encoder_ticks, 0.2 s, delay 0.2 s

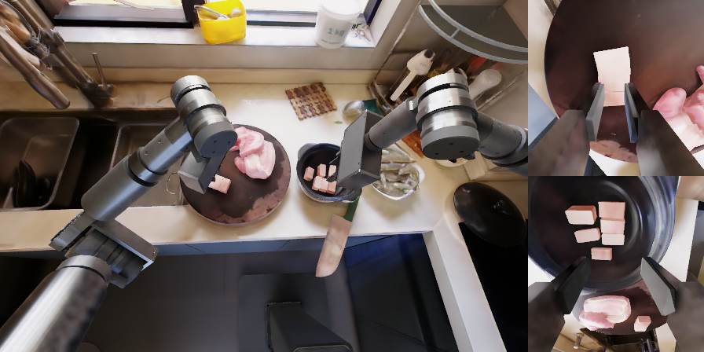R joints -14 88 18 -83 -107 -95 5, 487 -45 132, 6 18 -98, -95 31 -1, 44. L joints -135 -82 141 -101 -42 121 -128, 494 267 101, 2 5 -100, 91 -41 0, 17. Camera 249 172 654, 40 -6 -92, -4 -100 5
1894,3053,2253,1100,827,970,2106,44,508,1118,3654,901,1568,3426,587,17

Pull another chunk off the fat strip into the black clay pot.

1967,3151,2305,1192,848,940,2117,49,508,1118,3654,901,1568,3426,587,16
